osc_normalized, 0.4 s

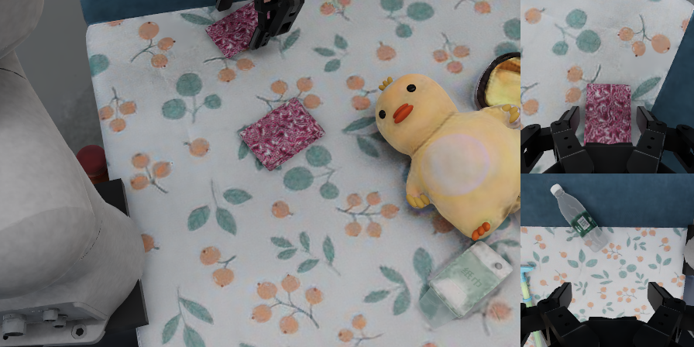R 327 -260 316, 1 0 -100, -100 2 -1, 85. L 247 515 21, -36 -15 -92, -38 92 0, 65. Camera 153 -8 769, 8 38 -92, 97 -23 -1

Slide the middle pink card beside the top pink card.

[0.000, 0.000, 0.000, 0.000, 0.000, 0.000, -1.00, 0.003, -0.077, 0.072, 0.000, 0.000, 0.000, -0.53]
